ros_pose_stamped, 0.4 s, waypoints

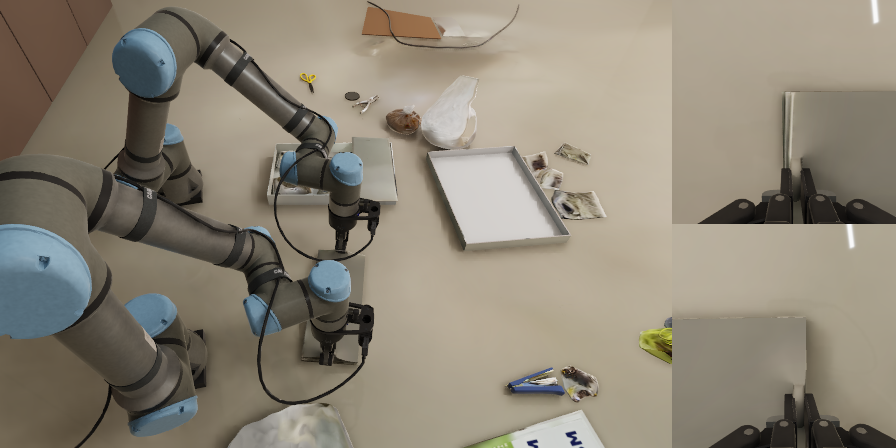R 359 -372 44, 0 0 -100, -32 -95 0, 9. L 458 -79 45, -1 1 -100, -32 -95 0, 9. Camera 280 -787 977, 15 64 -75, 98 -22 0
right_pose: {position: {x: 0.3585, y: -0.3718, z: 0.0443}, orientation: {x: 0.987, y: -0.162, z: 0.000, w: 0.001}}
right_gripper: {position: 0.0093}
left_pose: {position: {x: 0.4579, y: -0.0792, z: 0.0449}, orientation: {x: -0.987, y: 0.162, z: 0.004, w: 0.003}}
left_gripper: {position: 0.0091}

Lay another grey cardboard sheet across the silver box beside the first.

right_pose: {position: {x: 0.3638, y: -0.3491, z: 0.1014}, orientation: {x: 0.987, y: -0.162, z: 0.001, w: 0.001}}
right_gripper: {position: 0.0000}
left_pose: {position: {x: 0.4630, y: -0.0563, z: 0.1016}, orientation: {x: -0.987, y: 0.163, z: 0.003, w: 0.003}}
left_gripper: {position: 0.0000}
